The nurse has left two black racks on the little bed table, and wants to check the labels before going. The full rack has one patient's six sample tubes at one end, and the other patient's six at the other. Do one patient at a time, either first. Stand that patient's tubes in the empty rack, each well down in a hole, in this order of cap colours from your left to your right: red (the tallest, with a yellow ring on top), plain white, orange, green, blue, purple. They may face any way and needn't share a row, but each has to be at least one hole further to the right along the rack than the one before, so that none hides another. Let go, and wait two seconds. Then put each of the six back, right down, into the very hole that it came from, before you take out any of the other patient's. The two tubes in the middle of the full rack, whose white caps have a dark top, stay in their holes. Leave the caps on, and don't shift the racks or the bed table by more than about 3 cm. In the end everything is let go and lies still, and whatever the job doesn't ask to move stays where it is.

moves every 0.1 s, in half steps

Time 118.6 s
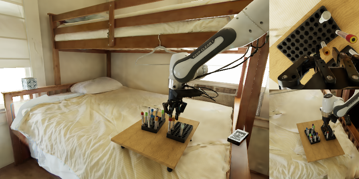C513 R557582435500600500404500472034e624461353

hold
hold
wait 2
R499500502500500500466
R499500502500500500466
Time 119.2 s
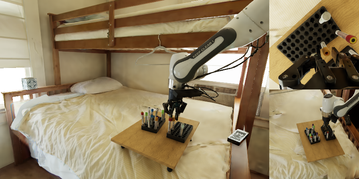C513 R557582435500600500404500472027e624461353

R500500500500500500469
R501500498500500500478
R502486494500500500485
R505472491500500500485
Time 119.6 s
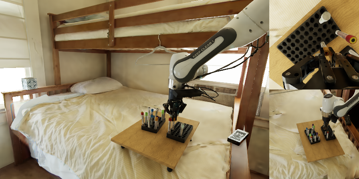C513 R557582435500600500404500472016e624460352

R504432493500500500485
R504396495
R490372531
R473360566
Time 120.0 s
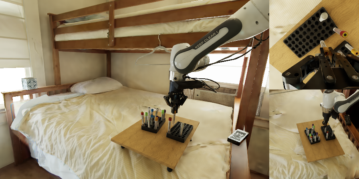C513 R558572436501600502404501473016e625458348

R458380606
R450406633493500502490
R444444654492498501490
R439474668490496499490
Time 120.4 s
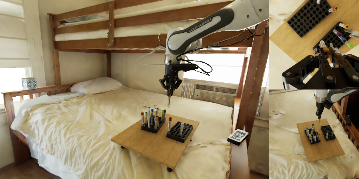C513 R552551454500600504403501475016e623463356

R441524660491494498490
R444562644493494499490
R455602603493496499490
R469624568493496499490
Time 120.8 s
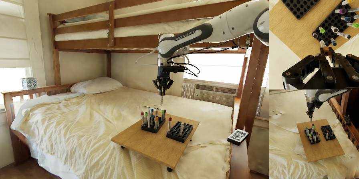C513 R546559471500600502403500475016e615476372

R481616539493496499490
R487600525
R489568519
R491544516
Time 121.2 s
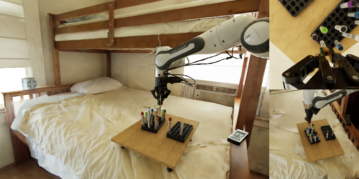C513 R545574474501600499403500475016e612483378

R494524513
R495512512
R497508510
R497506510
R497506510
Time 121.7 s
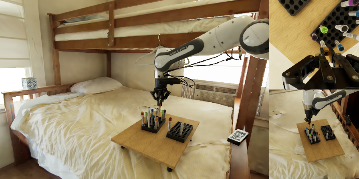C513 R545575474501600499403500475016e612484378

R498506509
R498506509
R498506506
R499502504
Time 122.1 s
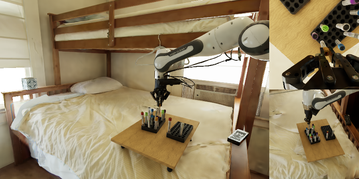C513 R544576475500600499404500473016e612485379

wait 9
R501502496
R500504494
R498508496
R498512496
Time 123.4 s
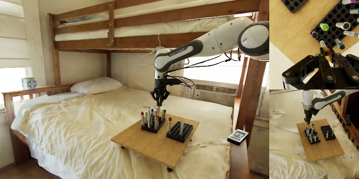C513 R544576476500600500404500473016e612485379

R500520497
R498524499
R498528499
R498530499
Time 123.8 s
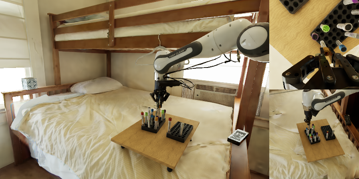C513 R544579475500600499404500473016e611486380

R498526499
R500522497
R501514498
R501508498
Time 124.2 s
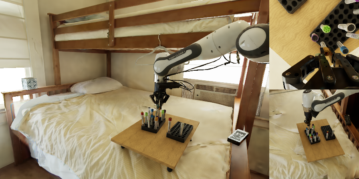C513 R544581475500600498404500473016e611487380

R501504498
R500504500
hold
hold
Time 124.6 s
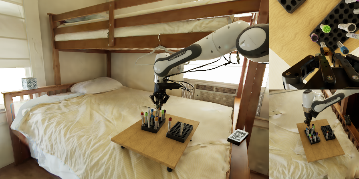C513 R544582475500600499404500473016e611487380

hold
hold
hold
hold
hold
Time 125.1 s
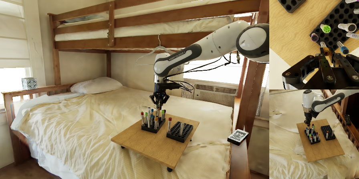C513 R544582475500600499404500473016e611487380

hold
R501498498500500500519
R501498498500500500519
R501498498500500500519
